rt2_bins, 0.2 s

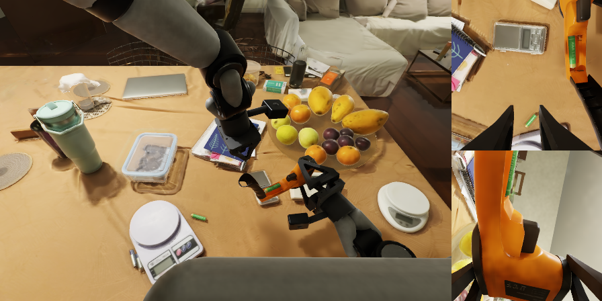R 411 -127 160, 88 48 1, -13 21 97, 72. L 425 19 214, 11 -24 -97, -93 -35 -2, 23. Base. Camera 63 59 591, 70 1 -71, 1 -100 0

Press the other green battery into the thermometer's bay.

0 127 117 131 130 130 131 165 123 142 119 132 129 114 188 128 128 128
